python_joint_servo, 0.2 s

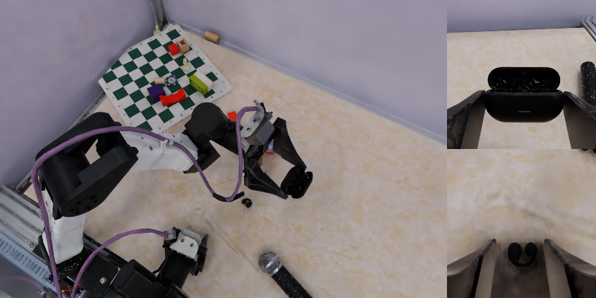R joints 83 124 66 1 69 55, 190 92 19, 93 9 -35, 10 -99 1, 44. L joints -25 121 67 75 70 -21, 364 -41 205, -9 -99 12, -100 10 2, 69. Camera 142 -5 753, 35 19 -92, 49 -87 1
right.servo_j([1.455, 2.162, 1.144, 0.012, 1.197, 0.956])
right.gripper.move(0.044)
left.servo_j([-0.432, 2.104, 1.167, 1.318, 1.214, -0.361])
left.gripper.move(0.069)

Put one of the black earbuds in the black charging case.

right.servo_j([1.456, 2.159, 1.150, -0.016, 1.191, 0.966])
right.gripper.move(0.000)
left.gripper.move(0.028)
